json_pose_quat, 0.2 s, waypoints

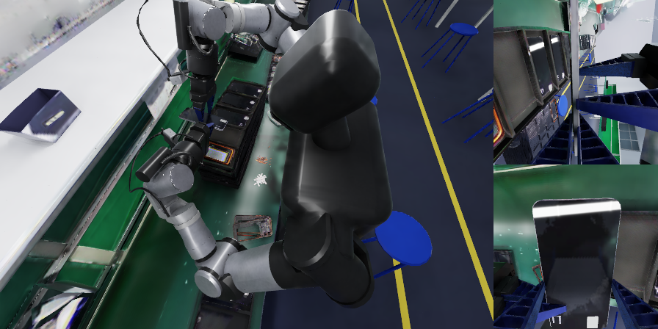R 384 -164 395, 14 26 -96, 1 -97 -26, 74. L 352 -137 386, 0 -97 -26, -14 -26 96, 8. Camera 127 285 884, 12 -50 -86, -97 -23 0
{"right": {"position": [0.384, -0.164, 0.395], "rotation": [0.131, -0.989, 0.006, -0.071], "gripper": 0.074}, "left": {"position": [0.352, -0.137, 0.386], "rotation": [0.606, 0.792, -0.055, 0.043], "gripper": 0.008}}

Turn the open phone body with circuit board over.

{"right": {"position": [0.383, -0.164, 0.395], "gripper": 0.093}, "left": {"position": [0.353, -0.136, 0.386], "rotation": [0.606, 0.792, -0.055, 0.045], "gripper": 0.000}}
